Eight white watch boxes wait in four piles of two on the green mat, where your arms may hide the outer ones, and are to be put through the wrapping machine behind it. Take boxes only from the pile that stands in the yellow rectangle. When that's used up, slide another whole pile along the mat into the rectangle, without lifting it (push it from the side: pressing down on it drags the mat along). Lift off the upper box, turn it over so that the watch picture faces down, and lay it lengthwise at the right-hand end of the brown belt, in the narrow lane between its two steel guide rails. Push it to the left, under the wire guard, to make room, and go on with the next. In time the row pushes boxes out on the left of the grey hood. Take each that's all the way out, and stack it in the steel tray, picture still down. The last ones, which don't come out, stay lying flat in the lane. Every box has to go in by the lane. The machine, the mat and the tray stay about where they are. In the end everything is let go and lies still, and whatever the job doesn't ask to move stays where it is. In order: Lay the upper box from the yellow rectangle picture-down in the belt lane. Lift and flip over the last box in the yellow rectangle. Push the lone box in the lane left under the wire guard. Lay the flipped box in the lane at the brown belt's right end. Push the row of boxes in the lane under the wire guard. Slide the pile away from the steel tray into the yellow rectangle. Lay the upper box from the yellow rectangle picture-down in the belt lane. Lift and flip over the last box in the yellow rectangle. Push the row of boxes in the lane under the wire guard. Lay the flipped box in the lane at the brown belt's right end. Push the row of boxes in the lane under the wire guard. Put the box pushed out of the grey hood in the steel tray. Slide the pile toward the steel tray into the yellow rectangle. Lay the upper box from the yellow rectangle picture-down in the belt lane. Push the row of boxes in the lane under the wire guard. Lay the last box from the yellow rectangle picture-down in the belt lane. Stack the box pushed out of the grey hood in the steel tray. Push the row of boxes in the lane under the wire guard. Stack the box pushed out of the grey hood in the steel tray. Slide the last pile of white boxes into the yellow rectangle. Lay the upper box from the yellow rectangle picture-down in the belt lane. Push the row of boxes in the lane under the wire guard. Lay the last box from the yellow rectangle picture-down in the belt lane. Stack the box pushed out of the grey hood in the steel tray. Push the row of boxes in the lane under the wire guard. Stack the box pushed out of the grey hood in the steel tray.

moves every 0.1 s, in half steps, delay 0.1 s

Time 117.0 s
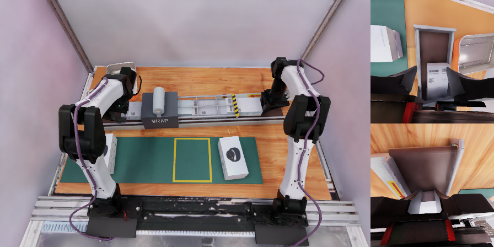C560 R588707393512599497504496400036 L420695379442580514495479598086

R455458511509500521500
R447466507508500519500
R440476505506502521500
R426476503506502521500
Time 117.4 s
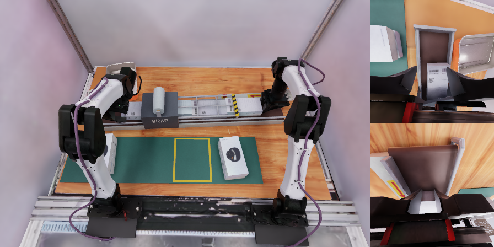C560 R587707393510599497503496400036 L420695379442580514495479598086

R412476502505502522500
R399474502505500519500
R383474502505500519500
R369474503505500519500
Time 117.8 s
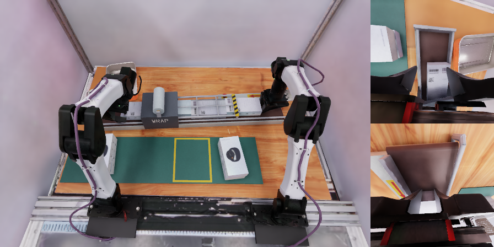C560 R586707393510599497502496400036 L420695379442580514495479598086

R365474501505500522500
R373472499505502522500
R386472499505502519500
R398472498504502517500
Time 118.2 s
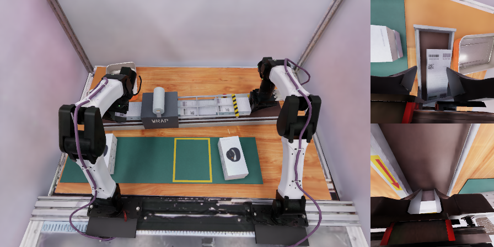C560 R573707394508600497504497400036 L420695379442580514495479598086

R402472497504502517500
R413472498504500517500
R423472497504500517500
R448468496503498513500
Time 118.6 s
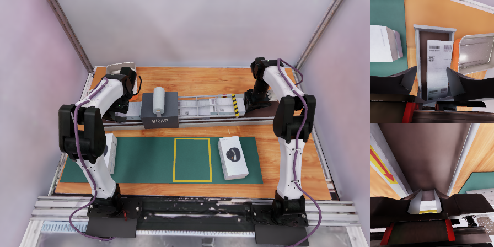C560 R567707393508600497503497400036 L420695379442580514495479598086

R471464495503496510500
R494458492501494507500
R511450488500494503500
R511450488
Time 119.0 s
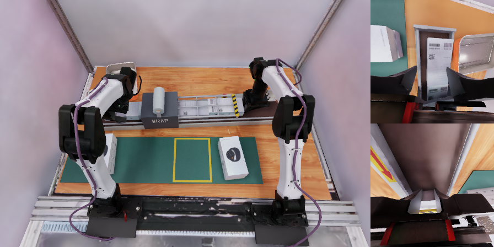C560 R566707393507600497504497400036 L420695379442580514495479598086

R525438493500498500500
R540428499503500497500
R544420510509502495500
R546430512509502495500
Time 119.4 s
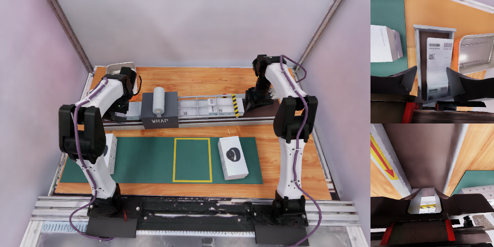C560 R569702392507600496506496400036 L420695379442580514495479598086

R529450505506502495500
R514462502505500496500
R506476498
R504478499
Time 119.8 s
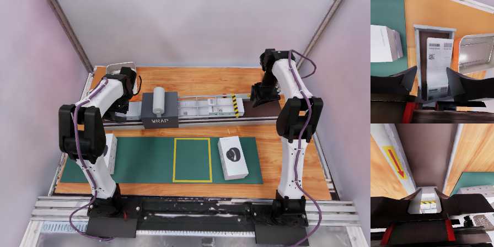C560 R574697394508600498505498400036 L420695379442580514495479598086

R504478502
R503478503
R503480503
R503484503
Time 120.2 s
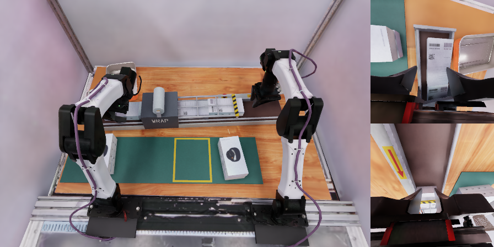C560 R574696393508600498505498400036 L420695379442580514495479598086

R501488502
R500490500
R498490501
R498492501
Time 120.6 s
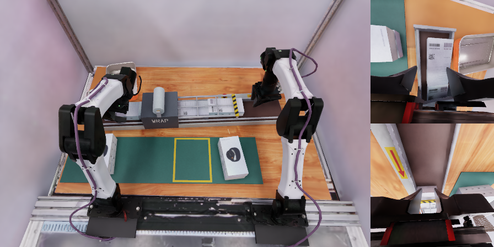C560 R574695394509600499505498400036 L420695379442580514495479598086

R498492501
R498492501
R498492501
R498492501
R500494500
R500494500
R500496500
hold
R500506500
